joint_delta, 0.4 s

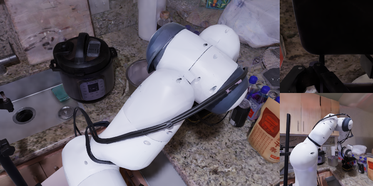R joints -19 39 28 -113 10 154 -82, 625 146 47, 8 36 -93, -97 23 1, 57. Camera -124 -239 921, 51 47 -72, 68 -73 0

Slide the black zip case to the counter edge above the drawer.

R553445427437523567659507
